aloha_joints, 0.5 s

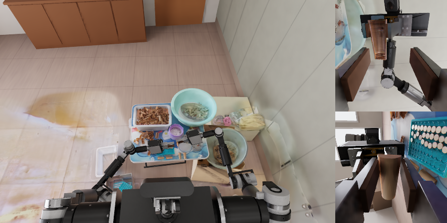R joints 130 -85 -99 -56 81 91 5, 503 -103 114, -8 95 -31, 2 -31 -95, 20. L joints -104 -98 125 -75 -99 50 5, 479 -60 122, 8 -99 11, -1 11 99, 39. Camera -91 12 1357, 57 -3 -82, -4 -100 1
[-1.812, -1.707, 2.185, -1.304, -1.735, 0.864, 0.081, 0.53, 2.262, -1.487, -1.730, -0.975, 1.421, 1.592, 0.090, 0.27]

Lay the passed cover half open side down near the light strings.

[-1.809, -1.694, 2.181, -1.317, -1.741, 0.871, 0.080, 0.54, 2.286, -1.432, -1.809, -1.145, 1.272, 1.629, 0.270, 0.22]
